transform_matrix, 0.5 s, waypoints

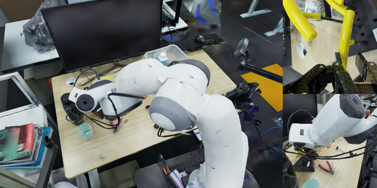R 572 421 159, 65 0 -76, -75 -10 -65, 29. Camera -101 342 1004, 58 -19 -79, -31 -95 0
matrix: 0.073 -0.753 0.654 0.572 -0.995 -0.099 -0.003 0.421 0.067 -0.651 -0.756 0.159; gripper: 0.029

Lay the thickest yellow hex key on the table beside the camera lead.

matrix: 0.067 -0.746 0.662 0.583 -0.997 -0.079 0.011 0.429 0.044 -0.661 -0.749 0.153; gripper: 0.026
